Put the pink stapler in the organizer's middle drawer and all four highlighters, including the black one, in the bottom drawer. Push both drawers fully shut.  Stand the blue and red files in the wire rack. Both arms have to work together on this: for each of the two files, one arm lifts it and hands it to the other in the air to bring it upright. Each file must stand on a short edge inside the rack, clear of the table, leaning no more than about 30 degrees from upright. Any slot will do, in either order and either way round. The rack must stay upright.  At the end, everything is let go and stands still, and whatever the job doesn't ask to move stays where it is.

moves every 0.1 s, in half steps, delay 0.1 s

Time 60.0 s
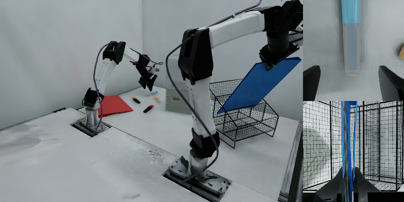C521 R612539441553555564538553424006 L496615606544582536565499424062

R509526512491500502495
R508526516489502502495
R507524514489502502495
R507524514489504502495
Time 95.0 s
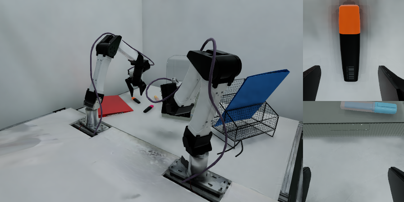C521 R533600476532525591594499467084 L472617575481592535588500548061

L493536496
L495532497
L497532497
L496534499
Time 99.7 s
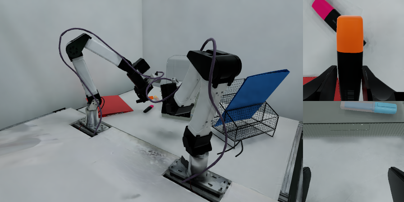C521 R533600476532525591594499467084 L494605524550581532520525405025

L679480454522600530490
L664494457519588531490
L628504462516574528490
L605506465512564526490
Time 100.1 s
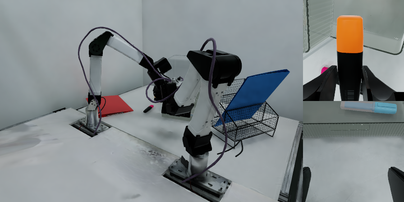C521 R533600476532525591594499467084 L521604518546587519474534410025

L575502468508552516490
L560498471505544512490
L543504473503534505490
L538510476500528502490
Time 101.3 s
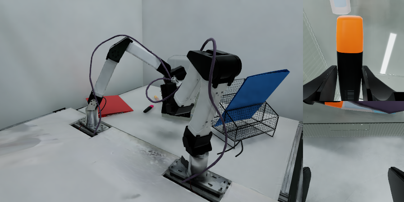C521 R533600476532525591594499467084 L534615516536592514446533423024

L518528484493510494490
L516520483494510492490
L516512483494510492490
L514510483494510492490
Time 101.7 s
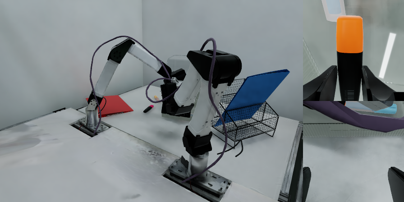C521 R533600476532525591594499467084 L535618516536592513446533423024

L514510483494510492490
L514510483494510492490
L514510483494510492490
L512510482493510494490
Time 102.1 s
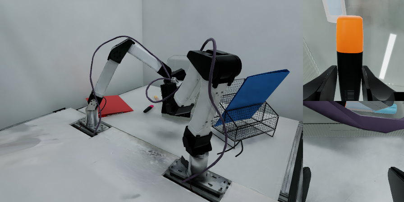C521 R533600476532525591594499467084 L535618516536592513446533423024

L512510482493510494490
L512510482493510494490
L512510482493510494490
L512510482493510494490
L512510482493510494490
L510510484495508495490
L507508489497506497490
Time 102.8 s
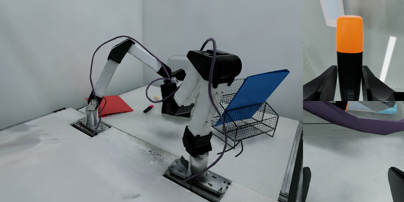C521 R533600476532525591594499467084 L536619515538592511444532423024

L506504493
L505500497
L505500497
L505500497
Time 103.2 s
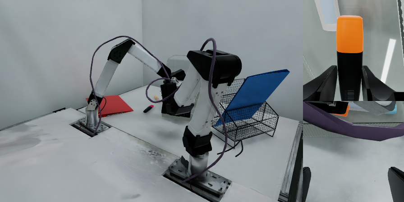C521 R533600476532525591594499467084 L536619514539592510444532424024

L505500497
L504500499
hold
L504500499
L505500497
L505500497
L502500499
L502498499
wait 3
L502496500500500498514
L502494500500500498508
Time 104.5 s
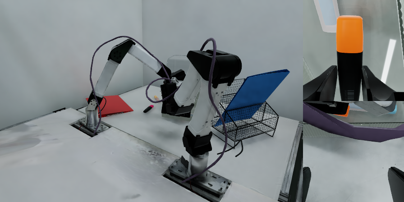C521 R533600476532525591594499467084 L536619514539592509444532424025

L499478498500500498506
L497462497
L491436496503500497500
L487410493503498495500
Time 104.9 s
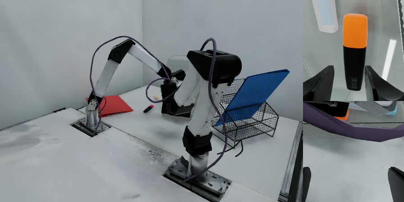C521 R533600476532525591594499467084 L536619514538592509444531424032

L468394495499480485504
L451384499495462476500
L421406506490432465511
L391442511483410461508
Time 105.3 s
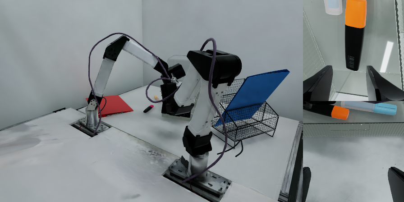C521 R533600476532525591594499467084 L530608513543589511453533418037

L378474519478394456513
L383484524477386447508
L395488537479380440513
L404490543480378436508
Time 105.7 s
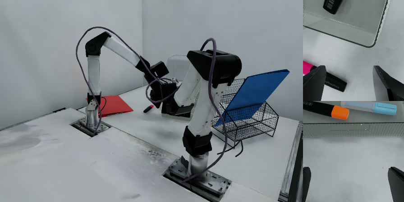C521 R533600476532525591594499467084 L511609513547586521492528404051

L426496554479376440510
L442506564476376447505
L466512574474380461500
L478522577473388473500
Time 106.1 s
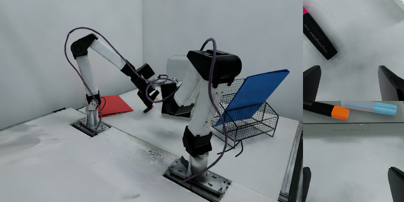C521 R533600476532525591594499467084 L497611519548579539547514413061

L488522567477408484500
L496516559481424492500
L504498544490446491500
L506486534497460493500
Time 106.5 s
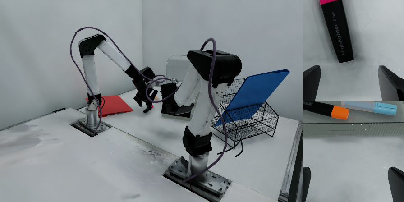C521 R533600476532525591594499467084 L494617528533583545579502438061

L503484523501472496500
L499484520502480499500
L500484518504484499500
L500484518506486499500
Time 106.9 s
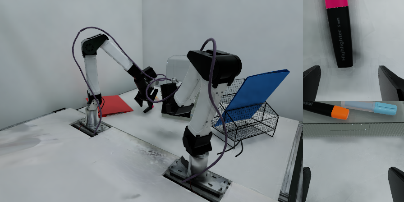C521 R533600476532525591594499467084 L494618529530584546584499446061

L500482518506488499500
L499482520506488499500
L500482518506490499500
L502482519506490499500
L502482519506490499500
L502482519506490499500
L502482519506490499500
L502482519507490497500
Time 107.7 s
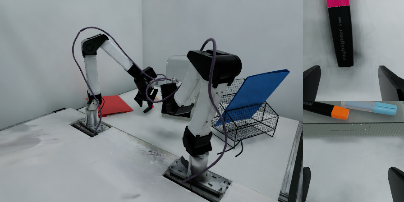C521 R533600476532525591594499467084 L494618529530584546585499447061

L500484518507490497500
L497490514504492499500
L498492508502494500500
L498492508
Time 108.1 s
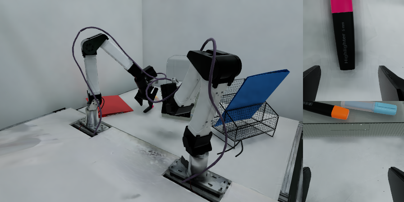C521 R533600476532525591594499467084 L494616531529583548586499449061

L499492506
L499494506
L499496506
L499496506
L499494506
L499494506
L499496506
L499496506
L499496506
L500500508502494499500
L500506510502492499500
L499510512502492499500
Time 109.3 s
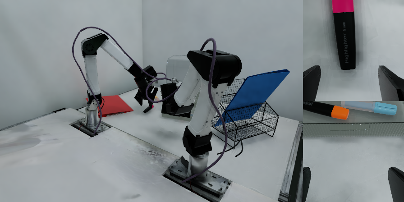C521 R533600476532525591594499467084 L494616531528583548586500450061

L499514512502492499500
L501514515502492499500
L503512513505492497500
L501516513505492497500
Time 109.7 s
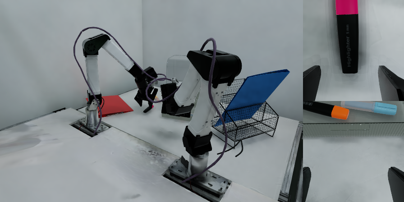C521 R533600476532525591594499467084 L494618532526583549588500452061

L501516513503492497500
L500516510503492497500
L496520509502494499500
L496522507
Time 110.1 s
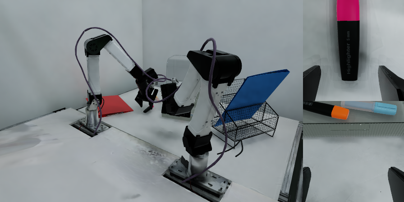C521 R533600476532525591594499467084 L494620533526583550589500454061

L495522505
L491526502
L490530500
L486530499
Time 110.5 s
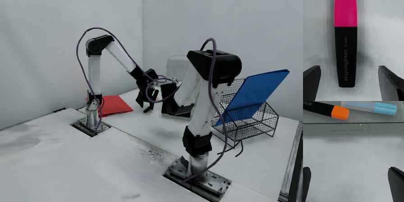C521 R533600476532525591594499467084 L496621534526582551589499455061

L486532499
L486530499
L486528499
L486530499
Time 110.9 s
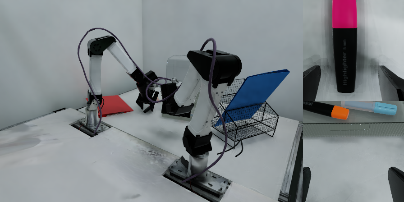C521 R533600476532525591594499467084 L496624534526582551589499455061

L486532499
L486530499
L484532498
L500500500500500500500
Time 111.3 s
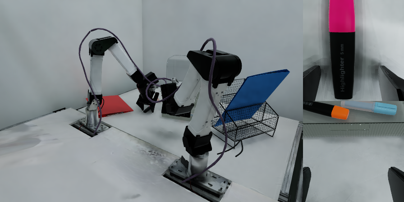C521 R533600476532525591594499467084 L496625535527581552589498455061

L500500500500500500500
hold
hold
L499502498498500501460
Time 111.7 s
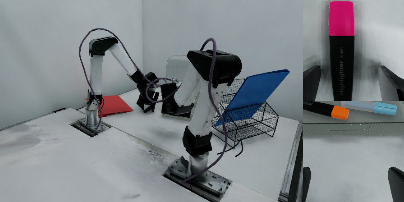C521 R533600476532525591594499467084 L497625536528580553590498456061

L499502498498500501460
L499502498498500501460
L499502496498500500485
L500502498498500500486
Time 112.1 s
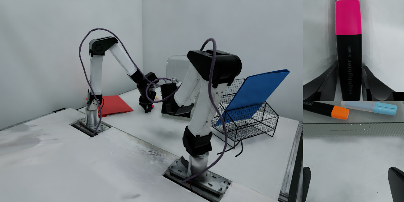C521 R533600476532525591594499467084 L497625536527581553590499456024

L500502498498500500487
L500502498498500500487
L500500498
hold
L501488496
L501474496
L499450479500512498490
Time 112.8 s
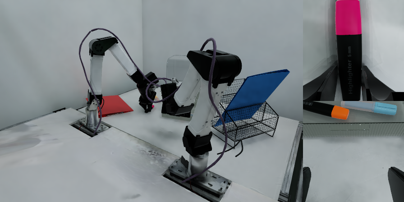C521 R533600476532525591594499467084 L496625535527581552590499456024

L500424463503522495490
L501410418508550492490
L502412377511576490490
L514438355513602499490
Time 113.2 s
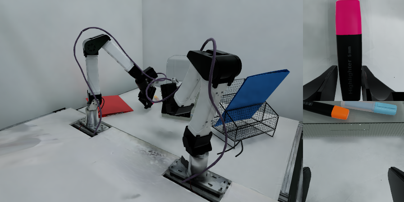C521 R533600476532525591594499467084 L498612528539577551582496444024

L521464359516612510490
L568478395523616518490
L604484418528618519490
L651480445534614514490
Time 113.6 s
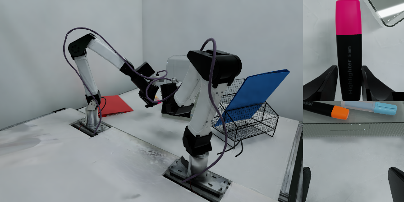C521 R533600476532525591594499467084 L503608511555576534550503413024

L684476459535614506490
L685478466537608499490
L678478468536604494490
L654476466533594489490
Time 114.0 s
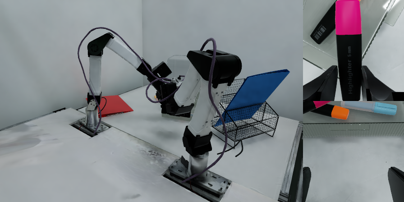C521 R533600476532525591594499467084 L527608507560578516503518402024

L638474465530586487490
L607476466524572487490
L588480467519560488490
L564488472513546489490
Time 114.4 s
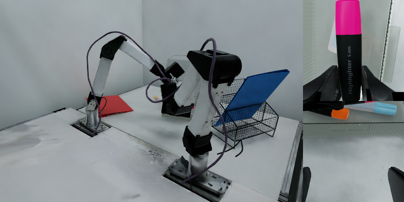C521 R533600476532525591594499467084 L545607505565576504471530409024

L551496477509538490490
L535512482506530491490
L533520489504526491490
L534522494503524488490
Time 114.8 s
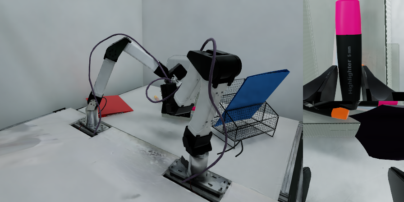C521 R533600476532525591594499467084 L550610503564577498458534416024

L534522496501522488490
L531520501499520487490
L528520503499518487490
L525514500499516487490
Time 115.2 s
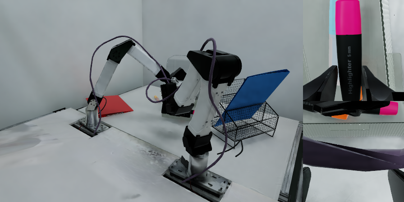C521 R533600476532525591594499467084 L552616504565576495453534418024

L522510495499516487490
L519504490498514489490
L515500489500514490490
L511500488500512492490
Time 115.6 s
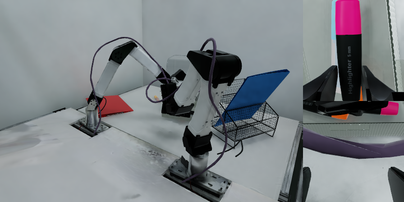C521 R533600476532525591594499467084 L554617505566575494452535420024

L509500488499510494490
L509502490497510493490
L507502489497510493490
L507502487497510493490
L507502489499510494490
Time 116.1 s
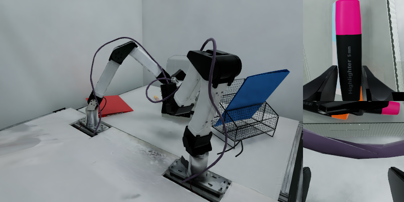C521 R533600476532525591594499467084 L554617505566574493452536420024

L507502489499508496490
L505502489499508496490
L505502489497508495490
L505502489499508496490
L505502489499508496490
L505502489499508496490
L505502489497508495490
L505502489499508496490
L505502489499508496490
L504502491499508496490
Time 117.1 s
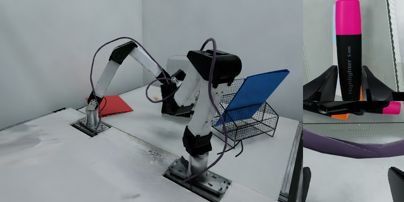C521 R533600476532525591594499467084 L554617505567574493451536420023

L504504491499508496490
L504502491499508496490
L504504491499506496490
L502504490499506498490
L502504490499506498490
L502504490499506498490
L502504490499506498490
L502504490499506498490
L502504490499506498490
L502504490499506498514
L500502490499506498508
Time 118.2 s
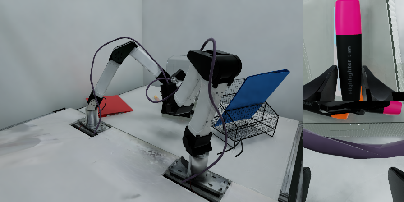C521 R533600476532525591594499467084 L555617505567574492451537421024

L497486487499502498506
L491472486498496500500
L480448481496488499500
L468424478496482501500
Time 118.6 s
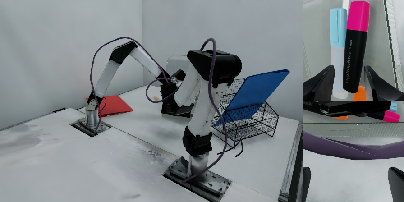C521 R533600476532525591594499467084 L555617504568573491451536421031

L427410487487462495500
L391402499478446489500
L345416521468428478508
L333426537463416467508
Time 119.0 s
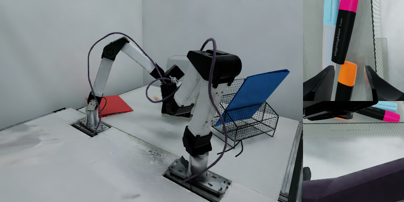C521 R533600476532525591594499467084 L544609501568573496461532414031

L336444558461404458510
L346454577458396453505
L374468598457388455507
L392482610454386458505
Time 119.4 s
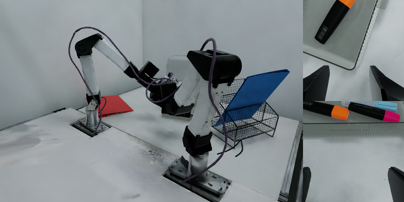C521 R533600476532525591594499467084 L516604508575564513502518402042

L423490628453384472507
L441500638450384484505
L463504647449384498508
L481506652446388510505
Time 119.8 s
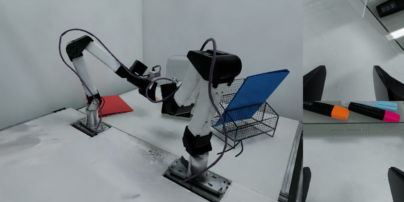C521 R533600476532525591594499467084 L503604527568562540554495416051

L501508654444392518507
L500516650445396524500
L497530633446404530500
L491540615449410533500
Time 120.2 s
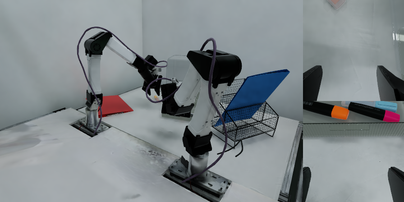C521 R533600476532525591594499467084 L508606557537579548590482460058

L488542594457418533500
L486540579463422534500
L482530559474430533500
L478520550482438531500
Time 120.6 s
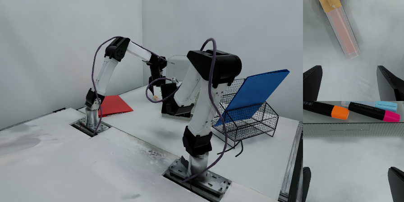C521 R533600476532525591594499467084 L514614575513590541599488495058

L466512531490448526500
L462504522494458523500
L460496511499468520500
L463490510502476519500
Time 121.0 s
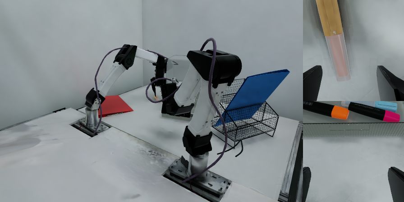C521 R533600476532525591594499467084 L514617580500593537599494514058

L466488506503482515500
L468488505503486513500
L470490503503488513500
L472490504504490511500
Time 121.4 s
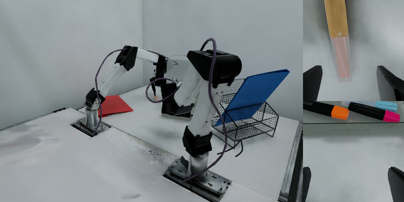C521 R533600476532525591594499467084 L513617580497593537598496517058

L474490506504490511500
L476490507504492511500
L476488507504492511500
L476488507504492511500
